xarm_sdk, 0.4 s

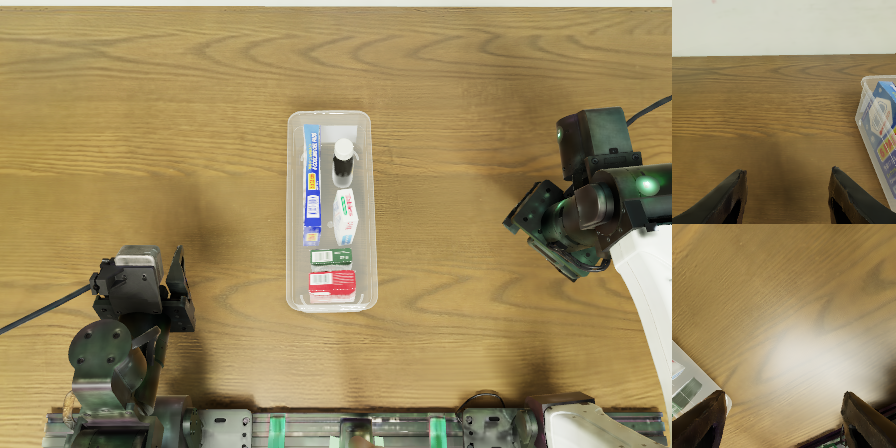R 241 -224 206, 15 3 -99, -64 -76 -12, 59. L 217 250 212, 95 0 -33, 0 -100 0, 40. Camera 30 35 893, 32 -1 -95, 0 -100 1
right.set_servo_cartesian([240.6, -223.9, 206.0, -173.0, -5.4, -40.8])
right.set_gripper_position(532)
left.set_servo_cartesian([216.7, 249.5, 212.0, -179.4, -71.0, -0.6])
left.set_gripper_position(362)

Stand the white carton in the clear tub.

right.set_servo_cartesian([220.4, -285.3, 209.1, -176.9, -15.1, -27.4])
right.set_gripper_position(541)
left.set_servo_cartesian([216.7, 249.5, 212.1, -179.3, -71.0, -0.7])
left.set_gripper_position(355)
